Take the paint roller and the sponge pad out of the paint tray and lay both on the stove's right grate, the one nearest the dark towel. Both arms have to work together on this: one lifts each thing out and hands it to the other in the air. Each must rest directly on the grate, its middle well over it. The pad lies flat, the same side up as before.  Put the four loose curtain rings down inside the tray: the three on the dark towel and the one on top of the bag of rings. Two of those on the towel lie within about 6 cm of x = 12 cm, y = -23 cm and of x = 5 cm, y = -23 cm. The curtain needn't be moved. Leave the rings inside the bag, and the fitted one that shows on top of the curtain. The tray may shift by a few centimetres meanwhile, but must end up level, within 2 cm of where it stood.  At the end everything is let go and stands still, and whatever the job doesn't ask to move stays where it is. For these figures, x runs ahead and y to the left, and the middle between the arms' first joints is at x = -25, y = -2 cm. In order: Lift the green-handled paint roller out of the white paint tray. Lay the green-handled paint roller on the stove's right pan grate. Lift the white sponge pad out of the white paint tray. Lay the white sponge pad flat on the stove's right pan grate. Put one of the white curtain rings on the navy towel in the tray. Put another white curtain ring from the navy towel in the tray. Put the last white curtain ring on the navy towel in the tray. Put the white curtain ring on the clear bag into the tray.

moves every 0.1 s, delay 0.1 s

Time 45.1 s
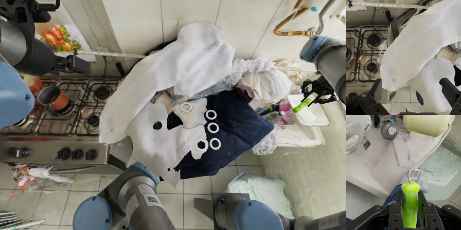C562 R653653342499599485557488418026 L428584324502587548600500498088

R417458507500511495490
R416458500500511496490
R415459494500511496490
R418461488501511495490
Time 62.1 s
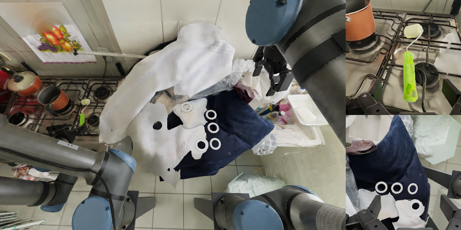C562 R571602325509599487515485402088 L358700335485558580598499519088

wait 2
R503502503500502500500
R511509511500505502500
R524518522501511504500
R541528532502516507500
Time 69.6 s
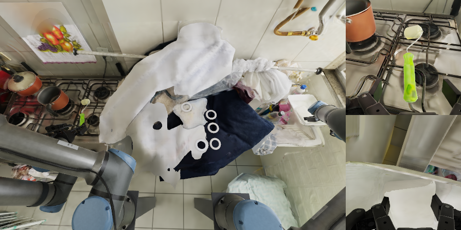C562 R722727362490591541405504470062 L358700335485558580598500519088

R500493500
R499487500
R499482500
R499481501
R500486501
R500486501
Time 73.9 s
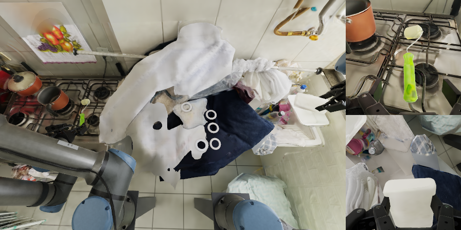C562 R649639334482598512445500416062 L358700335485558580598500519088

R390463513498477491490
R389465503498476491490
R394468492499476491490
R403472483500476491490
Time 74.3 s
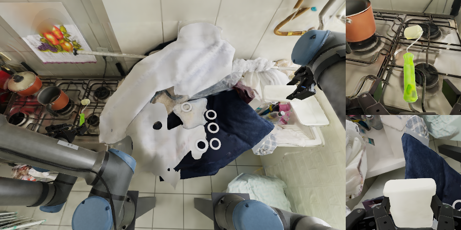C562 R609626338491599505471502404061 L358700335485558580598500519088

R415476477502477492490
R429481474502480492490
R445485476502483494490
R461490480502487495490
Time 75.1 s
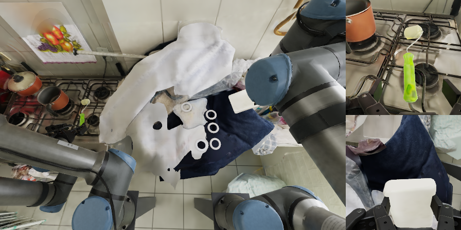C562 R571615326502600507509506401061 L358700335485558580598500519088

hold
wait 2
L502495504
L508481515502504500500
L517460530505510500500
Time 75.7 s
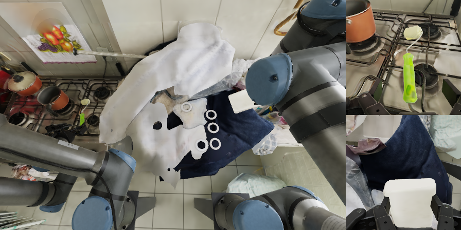C562 R571615326502600506509506401061 L358698336485557581598500518088

L530438544509515501500
L543420553510519501500
L558407555511521500500
L570399551511522499500
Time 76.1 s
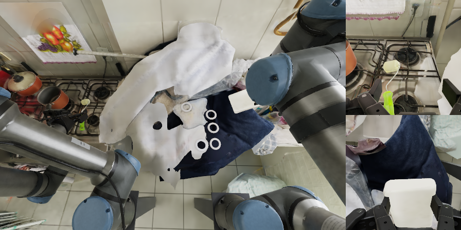C562 R571615326502600506508506401061 L370676352501549587600499500088

L580398542512522499500
L583403531511520498500
L578415520510518498500
L564433511507514498500
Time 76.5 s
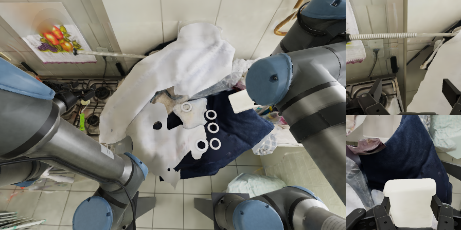C562 R571615326502600506508506401061 L398640366526536590596499473088

L542458504504509499500
L519481501502504500500
L505495500
hold
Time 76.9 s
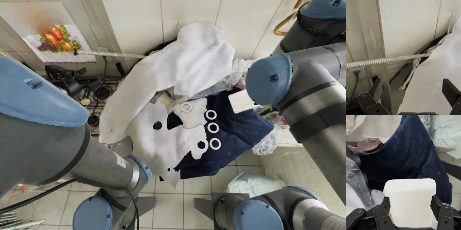C562 R571615326502600506508506401061 L412626368535531588593500463088

hold
hold
L504501501499501500500
L517500505498504500500
L537499510497508501500
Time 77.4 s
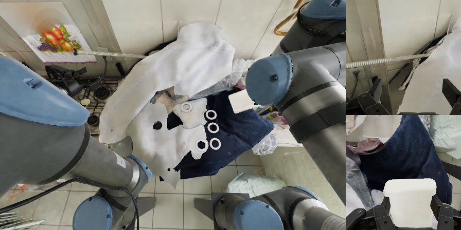C562 R571615326502600506508506401061 L413626368536531588593499462088

L558496514496512502500
L577496515495515503500
L594494512494518503500
L608493505493520504500
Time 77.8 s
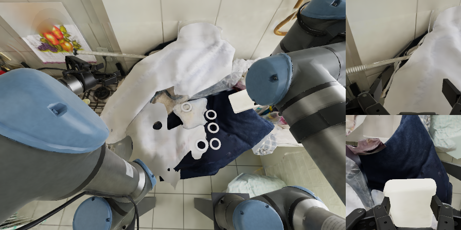C562 R571615326502600506508506401061 L435625373548537580586499448088

L620491495493523505500
L627490483493524507500
L630489470494525507500
L628487457494525508500
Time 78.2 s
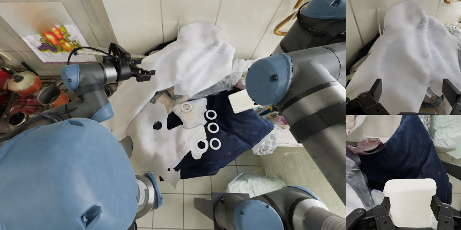C562 R571615326502600506508506401061 L478622370566547559568498426088

L623487445495526508500
L614486436496525509500
L602487430497523509500
L587486429498521508500
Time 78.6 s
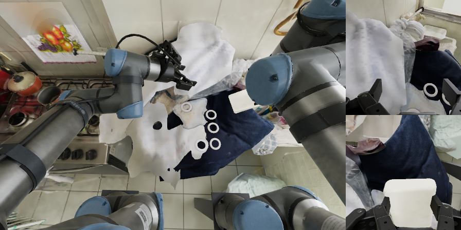C562 R571615326502600506508506401061 L517618354575556536545498411088

L571488432499519507500
L554489440500516506500
L538492453500511505500
L522494470500507503500
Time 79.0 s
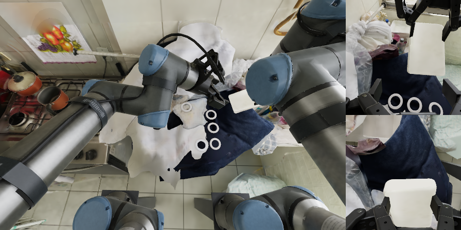C562 R571615326502600506508506401061 L547614327575564515520500402088

L510497487
L503498497
hold
hold
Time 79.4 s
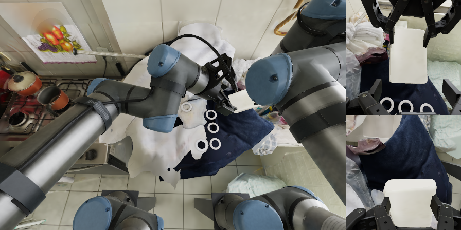C562 R571615326502600506508506401061 L551613321575566512516500401088

hold
L504504502
L509508503
L512511504
L513510503
L511509503
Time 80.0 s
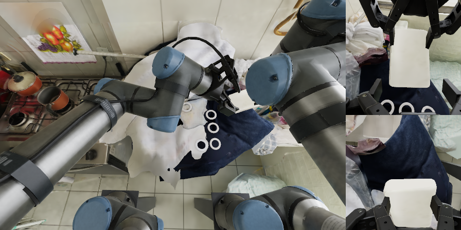C562 R571615326502600506508506401061 L554615322575566512516500401088

L511510503
L511510503
L512511502
L512510501
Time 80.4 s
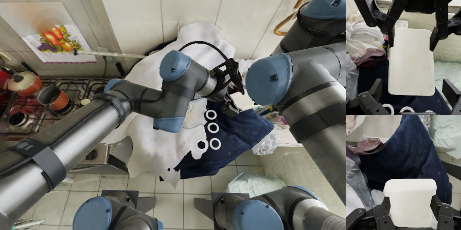C562 R571615326502600506508506401061 L558619323575566512516500401088

L507507501
L503503501
L500500501500500500460
L500500500500500500460
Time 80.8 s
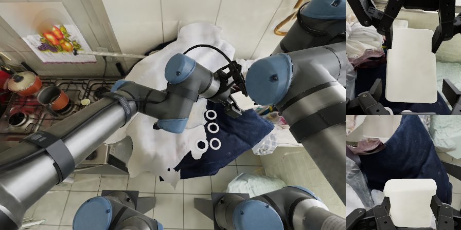C562 R571615326502600506508506401061 L560621324575566512516500401088

L499500500500500500460
L499500500500500500460
L500500500500500500460
L500500500500500500460
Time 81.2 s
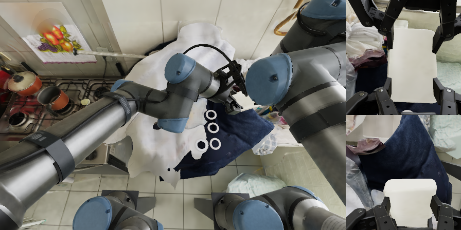C562 R571615326502600506508506401060 L560621324575566512516500401060

L500500500500500500460
hold
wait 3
R500499501501500499528
R500499501501500499528
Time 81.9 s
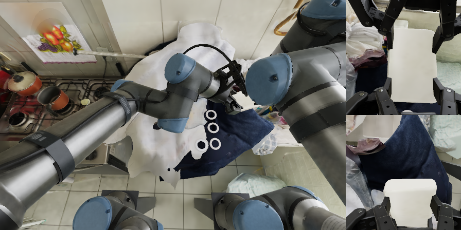C562 R571615326502600506508506401060 L560621324575566512516500401060

R500499501501500500528
R500500499499500500520
R500500499499500500507
hold
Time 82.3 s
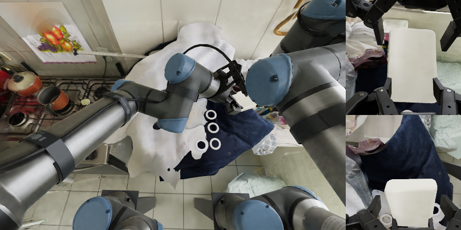C562 R571615326502600507508506401088 L560621324575566512516500401060

hold
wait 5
R500495499
R500490499
R499486499
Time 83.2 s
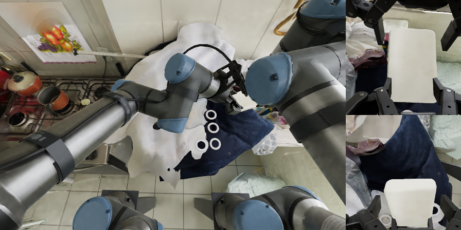C562 R571615326503600506508506401088 L560621324575566512516500401060

R499488500
R499489499
R500490499
R500493499
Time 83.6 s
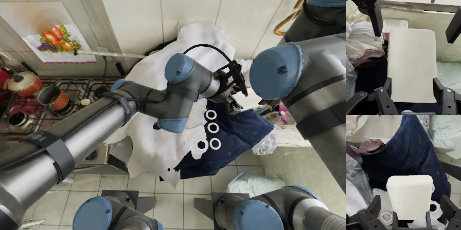C562 R571610325503600506508506401088 L560621324575566512516500401060

R500491500 L497495499
R500488500 L495489498
R500484499 L493485498
R500484499 L493484500
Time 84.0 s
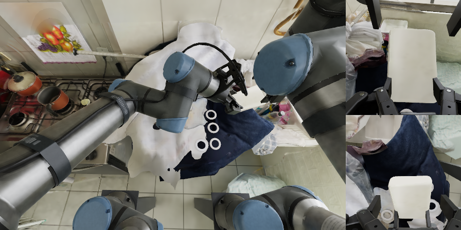C562 R571606325503600506508506401088 L559619323575566511515500401060

R500486499 L493486500
R500492500 L496491501
R500498500 L499496501
hold
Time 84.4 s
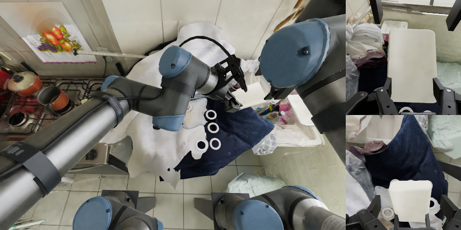C562 R571602325503600506508506401088 L557615323575566512515500401060

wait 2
L496500505500499500490
L484502516500496501490
L466504532500492502490
L446506547500488503490
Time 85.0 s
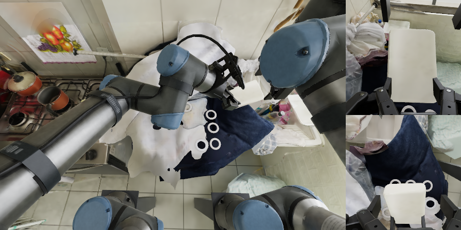C562 R571602325503600506508506401088 L554615326574566514518500402060

L426508557500485504490
L408510563499482504490
L392511563499480505490
L379512558498478505490
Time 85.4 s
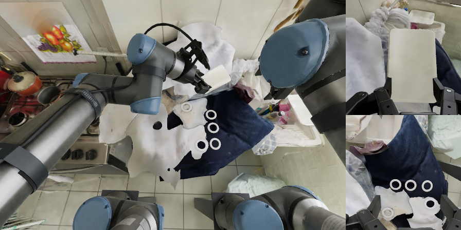C562 R571602325503600506508506401088 L532617344568569525534501406060

L369512548498477506490
L362512537497476505490
L359512523496476505490
L361512510496476504490
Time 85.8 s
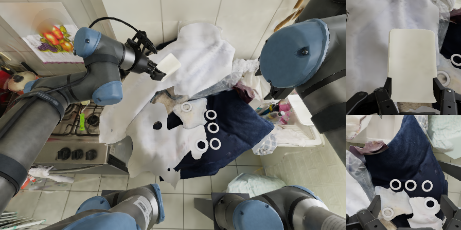C562 R571602325503600506508506401088 L479622364552574542562502422060

L368512497496478503490
L379511487496479502490
L392509479496482502490
L408508475496484502490
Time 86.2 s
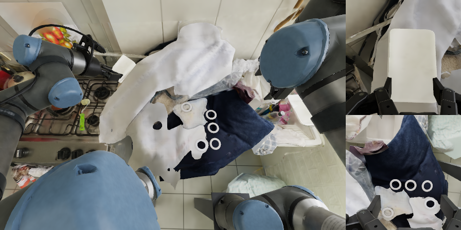C562 R571602325503600506508506401088 L433626363536578551581501442060

L427507475497487501490
L447505478498490500490
L468503485499494500490
L487501493
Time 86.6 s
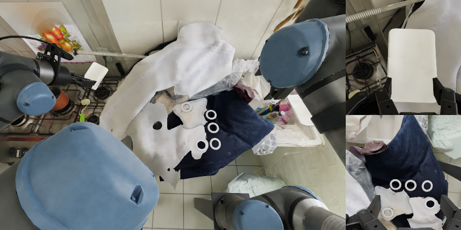C562 R571602325503600506508506401088 L409628355527580553589500454060

L498501498
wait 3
L497503502499499500490
L489509509498498500490
L477518521496495500490
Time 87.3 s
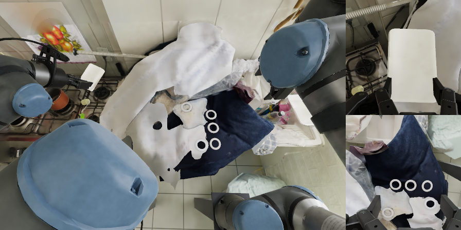C562 R571602325503600506508506401088 L405629354526581553590500457060

L465528532494493500490
L457541542492491501490
L452554549492490501490
L451567554492489501490
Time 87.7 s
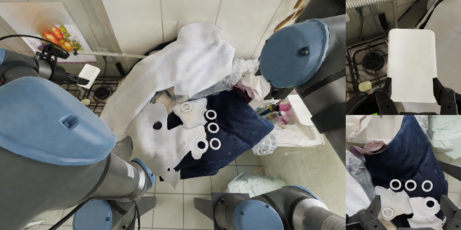C562 R571602325503600506508506401088 L392640366521585549594497465059

L452577555492488501490
L457586554492487502490
L463591551493487503490
L470591546494487503490
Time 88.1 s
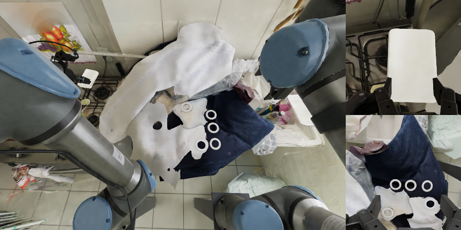C562 R571602325503600506508506401088 L375667385512590542598497480059

L478586538495488503490
L485576530496490502490
L491560521498493502490
L495538513499496501490
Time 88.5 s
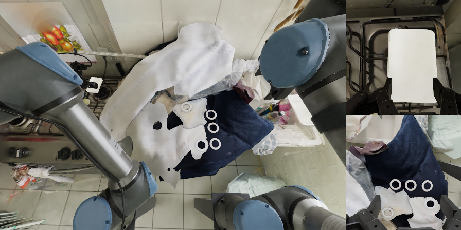C562 R571602325503600506508506401088 L367697398503592538600499494059

L499518505
L500505501
hold
hold
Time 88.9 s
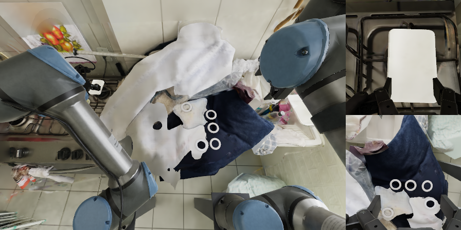C562 R571602325503600506508506401088 L366704401501593538600500497059

hold
L501507502
L501512505
L501516507
L500514507
L500510504
